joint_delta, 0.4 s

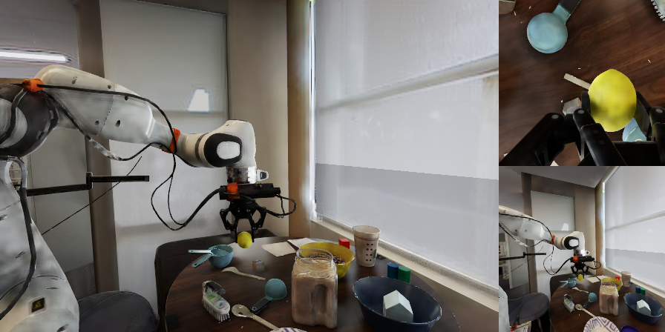R joints 18 -17 -6 -127 -3 111 -51, 463 85 143, 4 1 -100, -91 42 -3, 45. Camera 163 -554 410, 45 89 -7, 89 -45 -2

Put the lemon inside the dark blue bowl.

R462747460827538398461460
